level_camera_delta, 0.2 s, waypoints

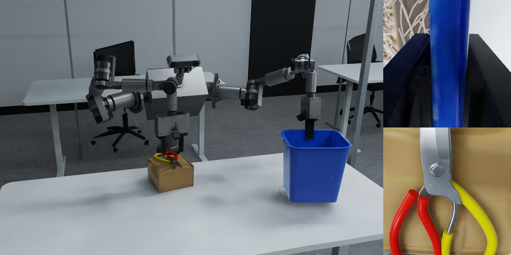R -83 692 1611, -1 100 0, -90 -1 -43, 71. L 494 615 1586, 1 98 -20, 1 20 98, 11. Base. Camera 870, 0 34 94, 100 0 0

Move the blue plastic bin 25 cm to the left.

R500500500500500500501 L544502514499491501489 B500500500
